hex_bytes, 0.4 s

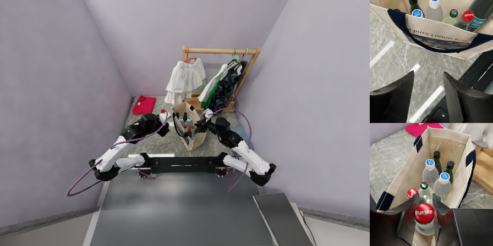R 98 643 379, -73 24 64, 66 1 75, 25. L -113 651 348, 58 57 57, 70 0 -71, 50. Camera 957, 2 86 51, 100 -2 0

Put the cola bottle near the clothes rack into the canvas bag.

7488028347FE7C27FBFFF800800800800800800659
